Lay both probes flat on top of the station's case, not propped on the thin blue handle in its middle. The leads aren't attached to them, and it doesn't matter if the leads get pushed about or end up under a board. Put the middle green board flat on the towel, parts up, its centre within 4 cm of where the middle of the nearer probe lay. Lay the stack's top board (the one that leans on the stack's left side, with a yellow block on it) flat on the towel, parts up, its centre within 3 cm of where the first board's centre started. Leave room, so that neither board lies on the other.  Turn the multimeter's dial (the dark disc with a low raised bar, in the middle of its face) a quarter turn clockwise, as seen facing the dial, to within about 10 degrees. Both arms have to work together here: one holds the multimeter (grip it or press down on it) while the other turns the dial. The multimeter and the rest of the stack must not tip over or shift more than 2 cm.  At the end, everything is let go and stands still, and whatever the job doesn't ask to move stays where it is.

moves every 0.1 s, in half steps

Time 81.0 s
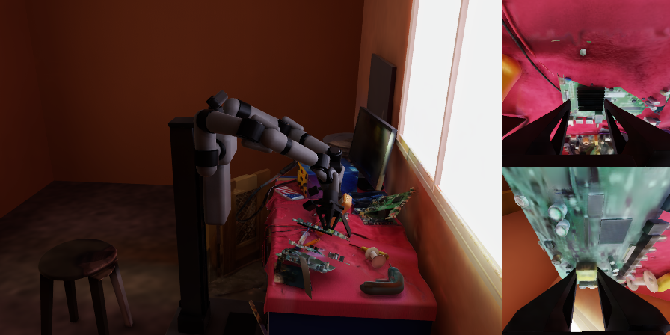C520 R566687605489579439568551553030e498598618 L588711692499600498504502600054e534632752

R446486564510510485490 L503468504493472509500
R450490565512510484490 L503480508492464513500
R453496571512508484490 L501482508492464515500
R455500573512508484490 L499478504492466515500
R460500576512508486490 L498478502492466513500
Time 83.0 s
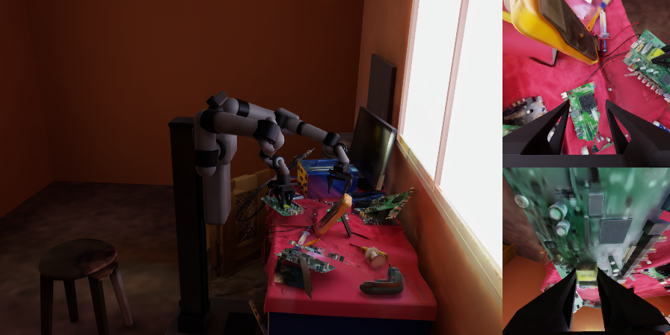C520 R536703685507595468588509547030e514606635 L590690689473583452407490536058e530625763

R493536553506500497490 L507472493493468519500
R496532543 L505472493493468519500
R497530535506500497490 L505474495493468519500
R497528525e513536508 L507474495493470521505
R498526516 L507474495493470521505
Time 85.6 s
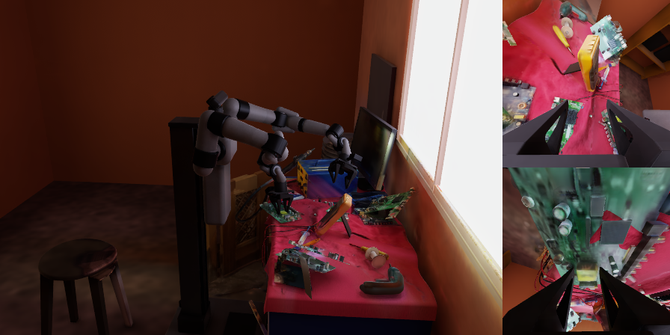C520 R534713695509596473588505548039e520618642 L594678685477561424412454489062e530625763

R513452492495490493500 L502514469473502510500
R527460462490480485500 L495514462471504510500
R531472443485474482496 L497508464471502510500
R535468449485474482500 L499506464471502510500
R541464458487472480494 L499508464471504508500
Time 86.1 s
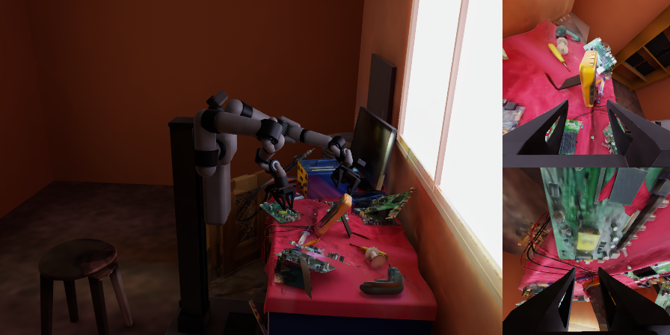C520 R540705686527591468577500564035e514605640 L596681678474540412416447501062e532636760

R541464456487472480500 L497508462471504508500
R538468454487472482495 L495508464471504510500
R541466456487472482500 L493504465471504510500
R541466458487474482495 L493504465477502507500
R541466460487474482500 L491502465482502504500
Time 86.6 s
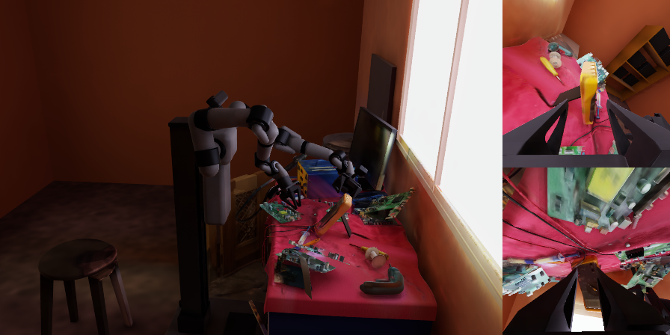C520 R550698675549581469558497582028e506593638 L596684670472518406419442513062e533645755

R541466462487472482495 L491500467490504501500
R543466462487472482500 L490498469
R544466464487472480495 L490496469
R546464466487472480500 L490500471
R548464465485474480500 L488504469
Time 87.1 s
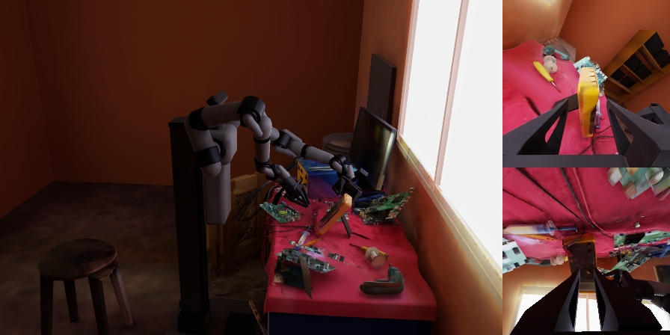C520 R559692667568569476534499594022e499586638 L594684663471514405420442516062e534647751

R550462467485474480500e478488485 L488504469
R547466472485474482500e481494478 L488506469
R542470468488480483500 L486504468
R523482479493490491500 L489502479
R512488496 L493502491
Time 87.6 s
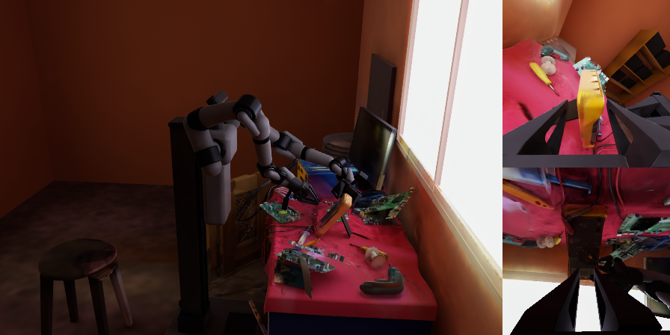C520 R567686660579558482518505598021e496584636 L593685658471514405420442516062e534648749

R506492503 L495500497
R505494503 L495500497
R505494503 L495500497500502500494
R505494503 L497498496500500500494
R504494501 L498498498500500500488
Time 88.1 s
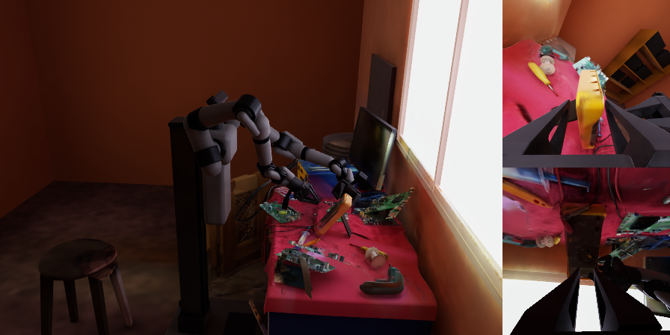C520 R567686661580558483518505598021e496584636 L592685657470514406420442516055e534648749

R502496500 L498500502500500500488
R502496500 L500500502500500500488
L500500500500500500488
L500498502500500500488
L500498502500500500488
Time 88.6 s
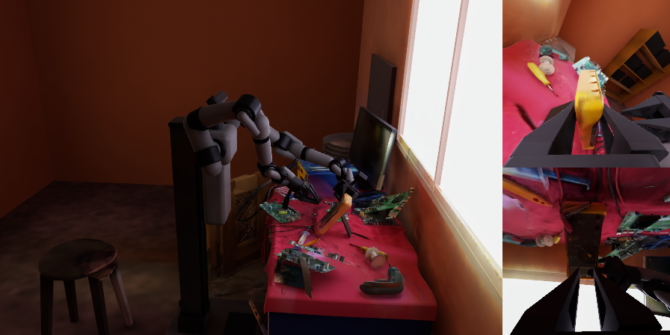C520 R568685661580558483518505598021e495584636 L592685657470514406420442516033e534649749

L500500500500500500488
L500498500500500500494
L500498500500500500494
L500500500500500500494
L500498500500500500504
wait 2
R510506499486490502500
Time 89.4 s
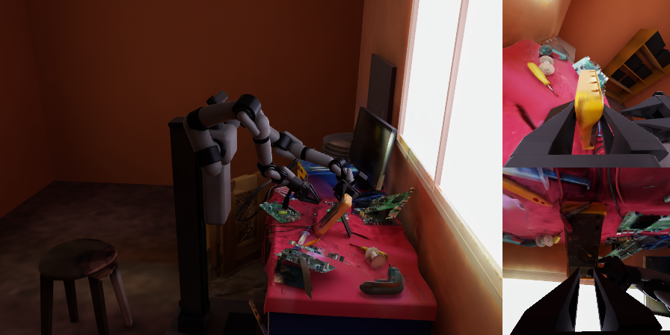C520 R568686661580557483516507598021e496584636 L592685657470514406420442516033e534649749

R518514498475480505500
R522516495469478506500e511504509
R520518495469478508500e512508498
R523518491469480508500
R519520491469482506500
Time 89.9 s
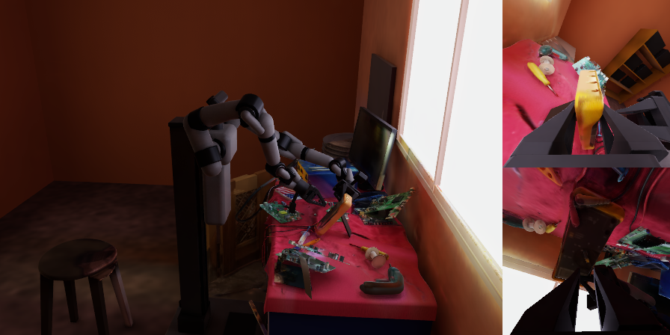C520 R574689661580558484495533594021e498584640 L592685657470514406420442516033e534649749

R510514499480488505500e511512490
R506512497484490504500e507514477
R511510490484492504500
R508514487482492504500
R506512497486490504500e508514483
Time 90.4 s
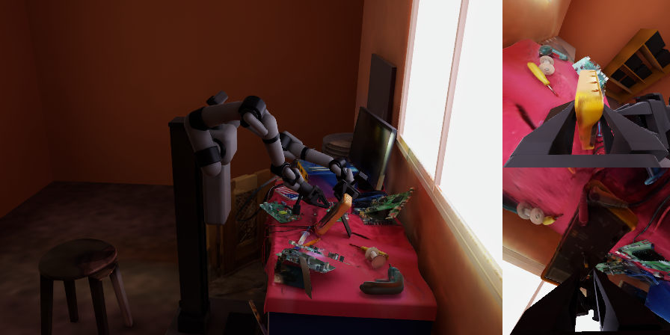C520 R577691661580558484484547587021e500586640 L592685657470514406420442516033e534649749

R503512495492496503500e506518467
R507510489
R506510487
R505508493e502520469
R504504497e500516470
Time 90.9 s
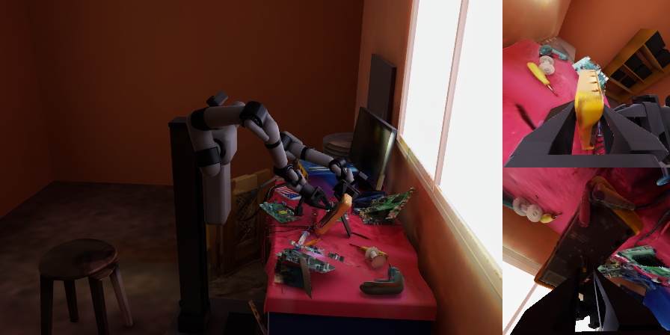C520 R580692661580558484482548586021e501590635 L592685657470514406420442516033e534649749

R497506492
R492508489
R495504491
R495504493
R495504495
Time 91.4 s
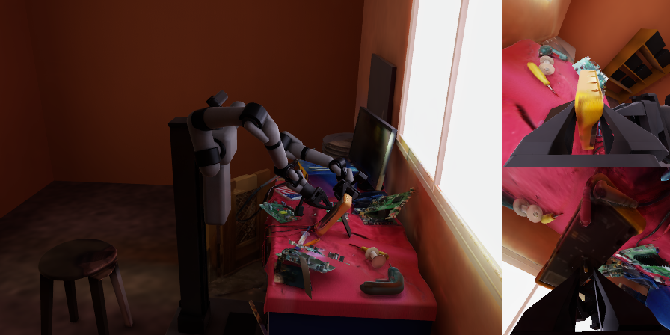C520 R580693660580558483483548586021e501591633 L592685657470514406420442516033e534649749

R495504497
R498502498
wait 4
R502500500
hold
hold
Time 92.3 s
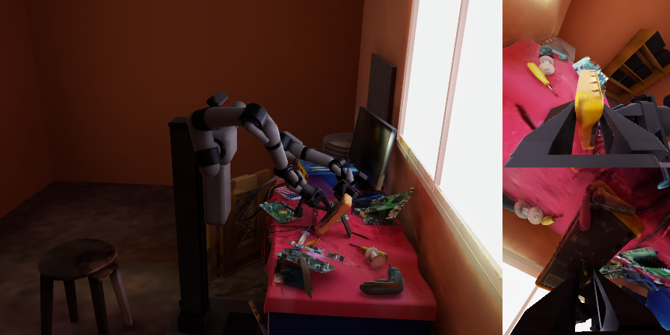C520 R579693660580558483483548586021e501591633 L592685657470514406420442516033e534649749

hold
R512506498
R514508496
R508504499500498500494
R504502497500500500494
R504502497500500500494
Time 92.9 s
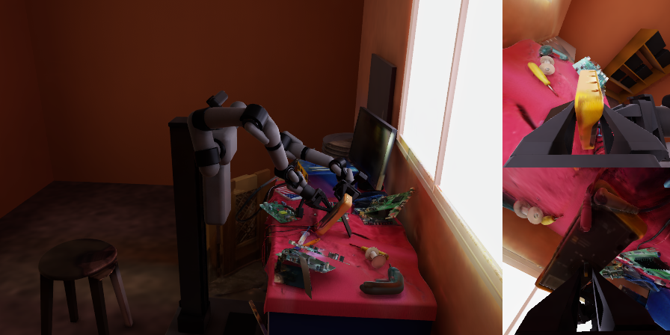C520 R580694659580558483483549586017e502592633 L592685657470515406420442516033e534648749

R502500498502500500490
R502500498500500500494
R500500498500500500494
R500498498502500500495
R500500498502500500495
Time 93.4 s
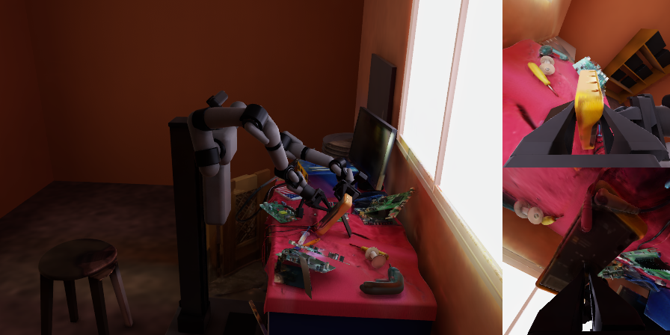C520 R580694659580558483483549586007e502592632 L592685657471515406420442516033e534648749

R500500498500500500495
R500500498500500500495
R500500500500500500495
R494498501512508498504
R494498501522516497500
R500498500537528493500
R504502499547536491500e493548434
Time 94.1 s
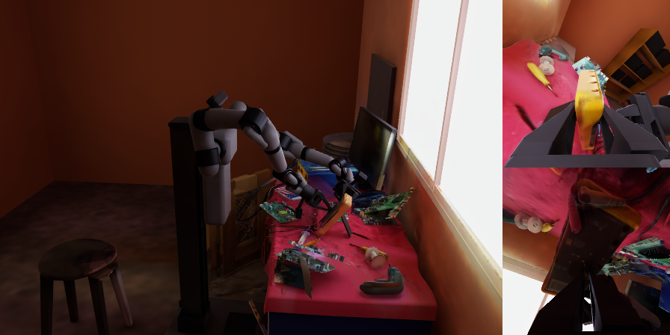C520 R580694659580558483496532595007e501595628 L592685657470514406420442516033e534648749

R506504499549538491500e494558430
R504504497549538491500
R500502498549536491500
R498500500549536491500
R498500500549538491500
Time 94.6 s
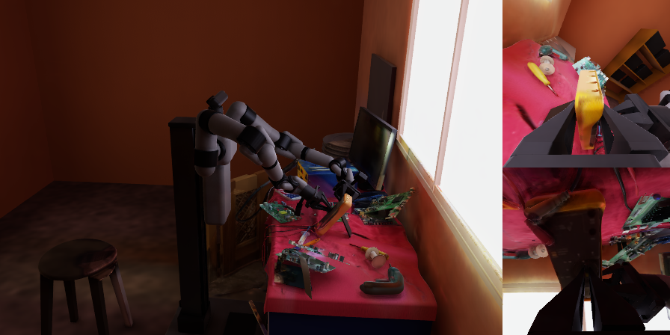C520 R580694659580557483529488595007e500607615 L592685657470514406420442516033e534648749

R500500498549538491500
R500500498549536491500
R500500500549536491500
R504502499549536491500
R506504499549536491500
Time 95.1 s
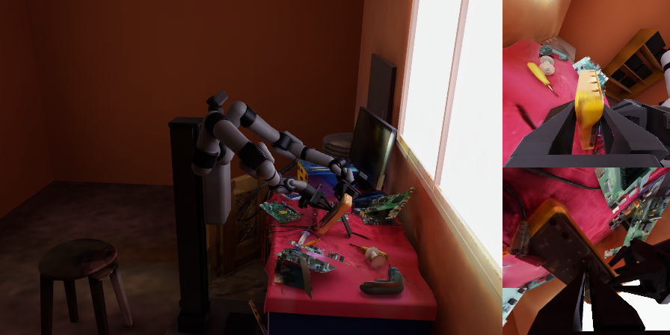C520 R581693659580558482553448567007e500620610 L592685657470514406420442516033e534648749

R504504501541528492500
R502502502531522494500
R502500500516512498500
R500500500506504499500
hold
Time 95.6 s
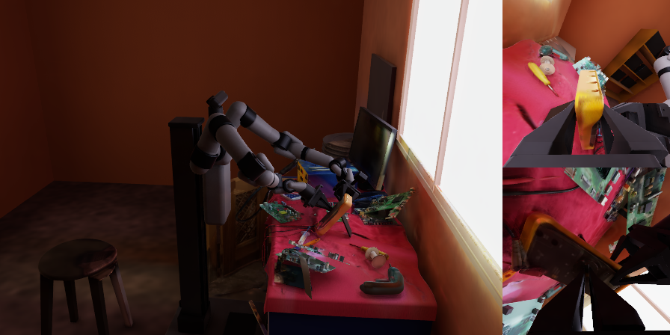C520 R581693659580557483557435550007e500628608 L592685657471514406420442516033e534648749

hold
R500500500500500500500
hold
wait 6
R502498500500500500514 L500500500500500500517
R502498500500500500512 L500500500500500500517
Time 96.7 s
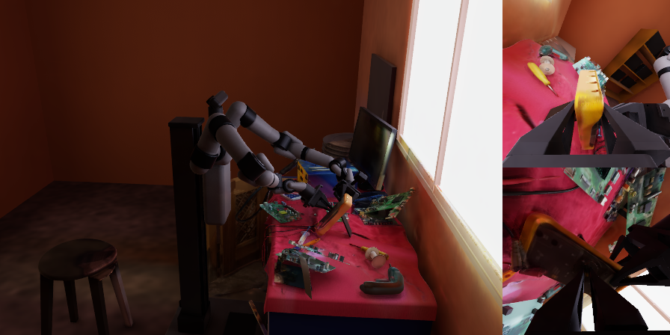C520 R581693659580557483557435550013e500628608 L592685656470514406420442516042e534648749

R502498500500500500509 L500500500500500500512
hold
L503500504
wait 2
R490492501 L510494527
R480486503 L517490550
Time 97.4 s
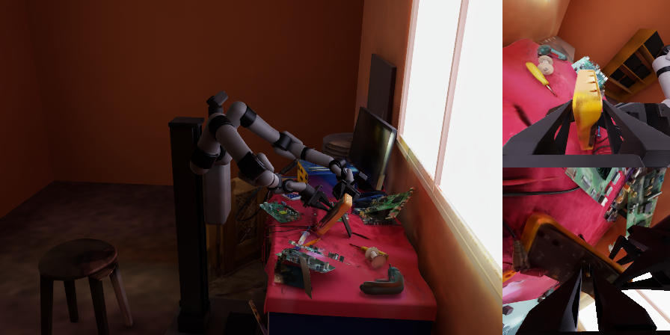C520 R580693660580557483557435550017e499627608 L591685658469514406421442517048e534648749

R475482506 L519486564504500499500
R478476505 L523482565508498497500
R478476503 L514476559519498491500
R474478504 L503480552531500490500
R477476505 L501478548535500487500
